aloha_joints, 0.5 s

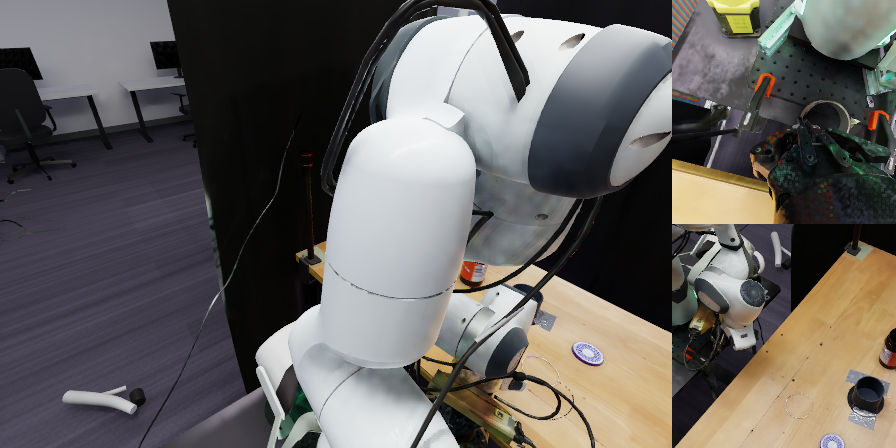R joints -4 4 5 -168 -9 147 -11, 196 -5 10, -43 -8 -90, -33 94 7, 5. Camera -148 -168 722, 47 71 -53, 83 -55 0
[-0.078, 0.078, 0.091, -2.939, -0.164, 2.568, -0.195, 0.05]

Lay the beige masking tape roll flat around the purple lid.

[-0.067, -0.080, 0.110, -2.896, -0.090, 2.370, -0.247, 0.00]
